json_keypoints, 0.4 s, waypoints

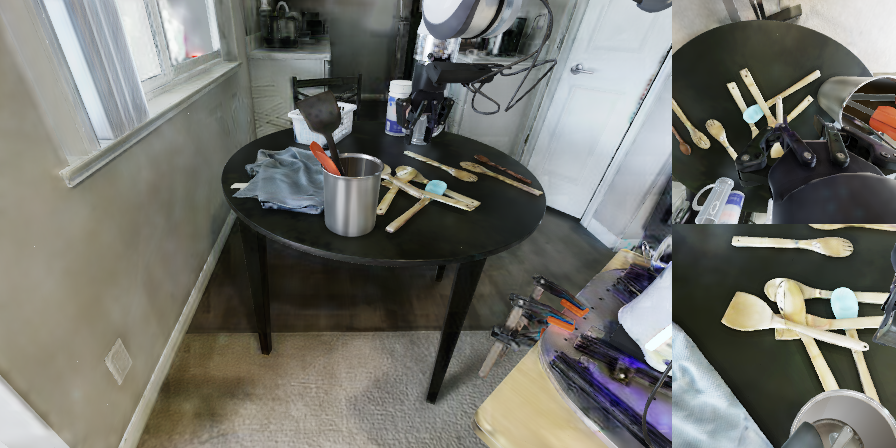R 545 37 201, 3 2 -100, 30 95 3, 51. Camera 68 655 456, 65 -52 -55, -61 -79 2
{"arm": {"points": [540.7, 35.0, 321.1, 534.2, 3.8, 200.1, 555.3, 71.2, 202.2]}}

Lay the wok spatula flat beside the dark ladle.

{"arm": {"points": [597.5, -15.5, 225.1, 575.6, -46.4, 106.0, 595.6, 20.9, 105.5]}}
